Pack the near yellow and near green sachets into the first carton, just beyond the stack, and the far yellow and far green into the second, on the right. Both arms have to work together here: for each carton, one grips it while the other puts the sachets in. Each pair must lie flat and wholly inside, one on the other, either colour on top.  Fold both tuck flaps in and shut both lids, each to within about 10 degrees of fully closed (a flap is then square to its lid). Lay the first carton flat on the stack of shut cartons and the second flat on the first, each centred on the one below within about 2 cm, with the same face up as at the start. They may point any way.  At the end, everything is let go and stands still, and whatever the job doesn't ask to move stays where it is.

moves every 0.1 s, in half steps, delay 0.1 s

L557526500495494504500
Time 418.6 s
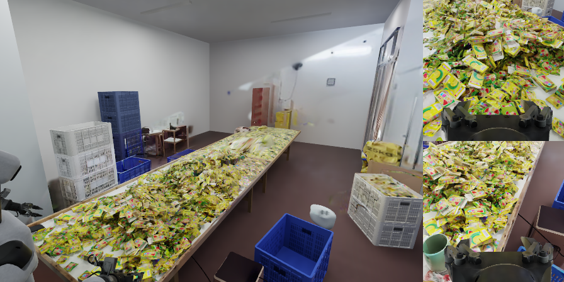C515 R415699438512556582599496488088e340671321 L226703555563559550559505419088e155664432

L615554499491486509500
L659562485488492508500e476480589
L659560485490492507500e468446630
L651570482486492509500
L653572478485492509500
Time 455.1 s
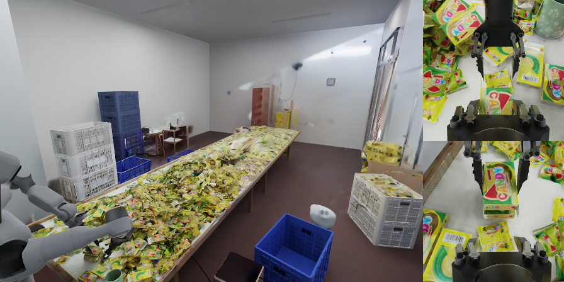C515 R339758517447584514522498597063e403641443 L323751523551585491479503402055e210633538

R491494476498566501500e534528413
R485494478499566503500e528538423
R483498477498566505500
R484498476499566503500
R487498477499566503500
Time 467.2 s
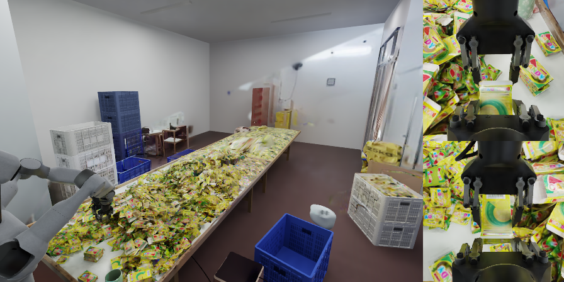C515 R321721559472593525565499576047e366606469 L318727564539586466430503428055e229617538

R504500498500502500515
R521488479500500500513
R539478462
R525484442507514506500
R500498425514526511500e576484422
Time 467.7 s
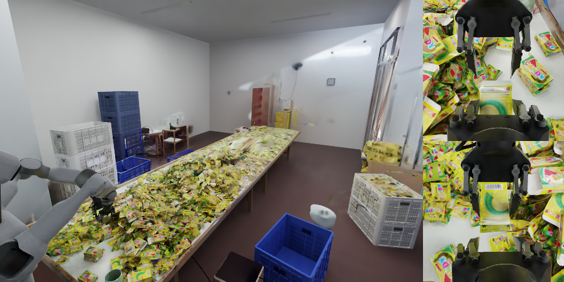C515 R327718555472592527567498574060e371604464 L318727564539586466430503428055e229617538

R461520403518534516500e580504425
R439528403522542518500
R427546424517546516500
R425558454515548513500
R423566501512550507500
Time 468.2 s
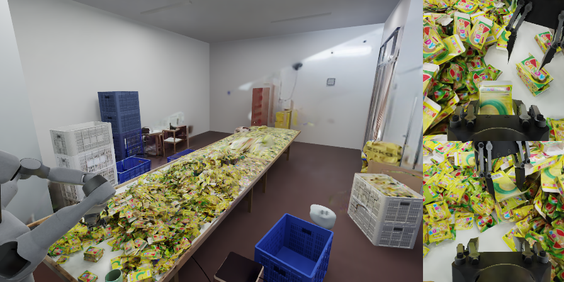C515 R318724540479580556592496540060e384609454 L318727564539586466430503428055e229617538

R424574531507552506500e454622613
R435572555506546504500e451640603
R449572560504542505500
R464570564504534503507
R475568565500528500507e460634537
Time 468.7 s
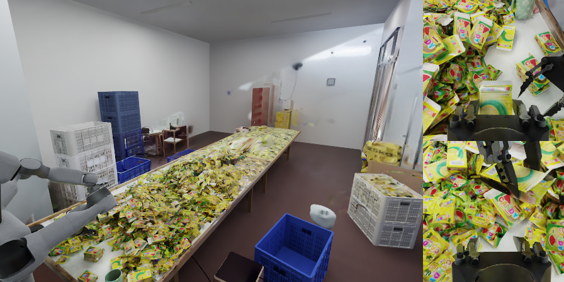C515 R302742550502576565600498498061e373635476 L318727564539586466430503428055e229617538

R495538540500516500505e492600511
R495518509499506503500
R499498503
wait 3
R501516506
R503534512500498500500
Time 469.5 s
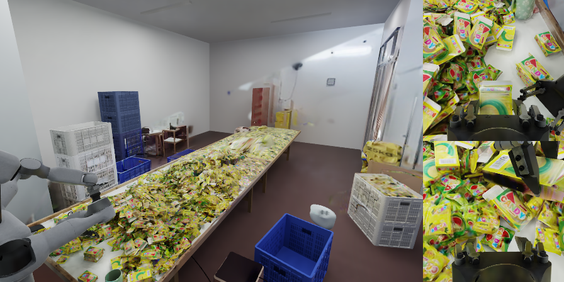C515 R300750557509575565599498489067e368651480 L318727564539586466430503428055e229617538

R503548512498496501500e506548493
R506548513e507552492
R505538506
R504526503
R502518499
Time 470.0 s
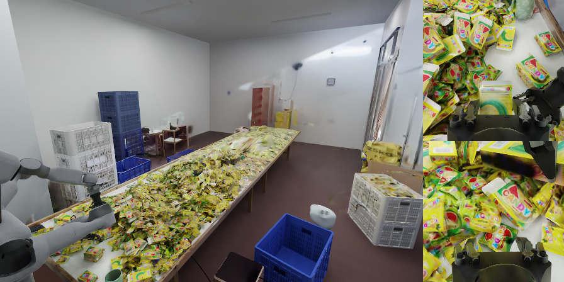C515 R301759560507576565600498491067e368659480 L318727564539586466430503428055e229617538

R498514496
R499508498500498500494e506516495
R500504500500498500494e510514493
R505504497498500501495
R508502498
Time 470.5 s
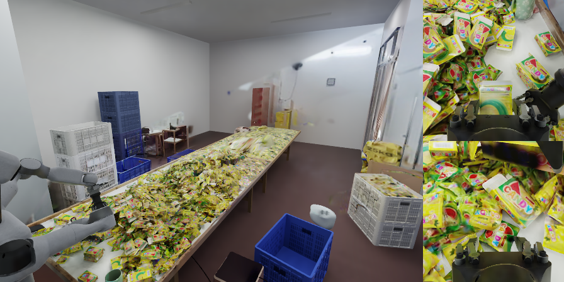C515 R301761560507575565600498492062e369662479 L318727564539586466430503428055e229617538

R505502497
hold
hold
hold
R502500499500500500460
R502498499500500500460
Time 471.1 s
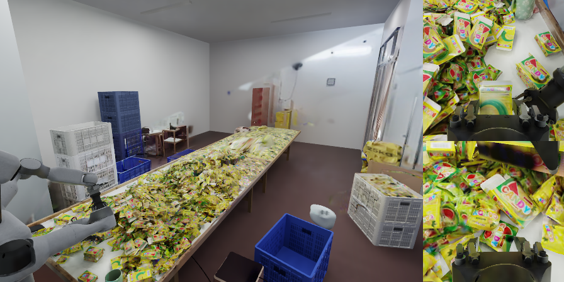C515 R301761560507576565600498492059e369662479 L318727564539586466430503428055e229617538

R502498499500500500460
R500496500500500500460
R498494492500500500460
R497492484
R495472485
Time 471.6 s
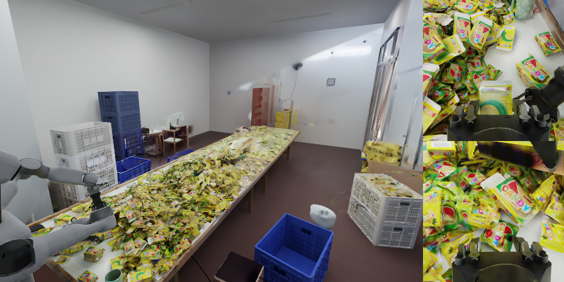C515 R301761558507576565600498492056e370661479 L318727564539586466430503428055e229617538

R496454491
R496442497
R497444495e516482492
R507430468500486500490e550464470
R515416442500472500490
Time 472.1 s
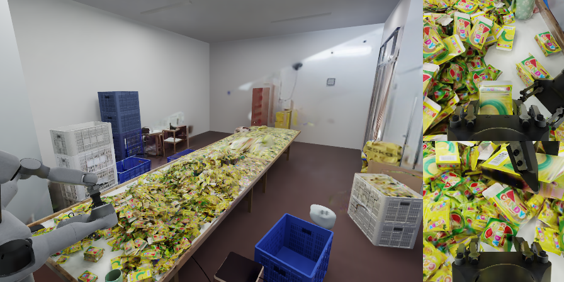C515 R301749555506576565600498493056e375655475 L318727564539586466430503428055e229617538

R532412432500458500490
R537418429497450499490
R557424429495448498490
R556426432495444498490e579420368
R563432450494446496490e553424382
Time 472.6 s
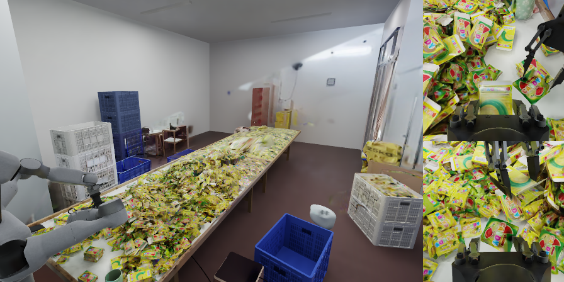C515 R311729537479578559593499536056e396635453 L318727564539586466430503428055e229617538

R563438464491446495490
R566448504490448494490
R568460536488450494490e469428510
R567468561488450493490e443428558
R572470577489448490490
